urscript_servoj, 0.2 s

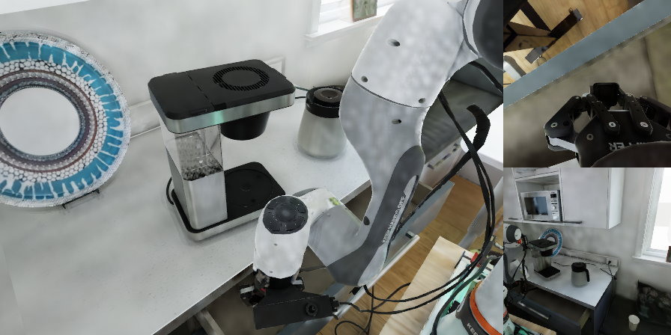R joints -2 19 24 -150 -58 166 111, 355 205 94, 9 -3 -100, 58 82 3, 43. Camera 127 490 810, 54 -54 -64, -71 -70 0
servoj([-0.0367, 0.3400, 0.4157, -2.6184, -1.0063, 2.9054, 1.9431])
rq_move(129)

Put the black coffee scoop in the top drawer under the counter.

servoj([-0.0075, 0.4907, 0.3603, -2.5249, -1.1188, 2.9287, 1.8556])
rq_move(246)
